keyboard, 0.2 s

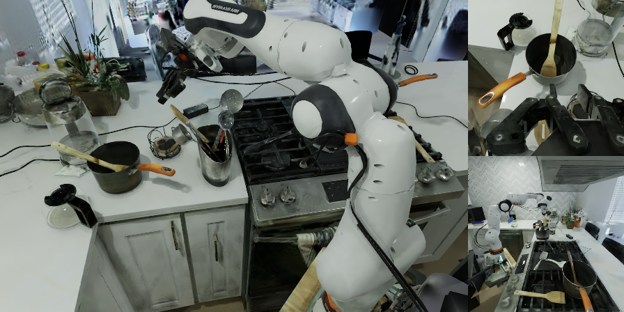R -227 470 827, -65 73 -23, -32 3 95, 36. Camera 769, 0 65 76, 100 0 0

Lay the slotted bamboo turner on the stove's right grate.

> d40 f7 w9 q1 x1
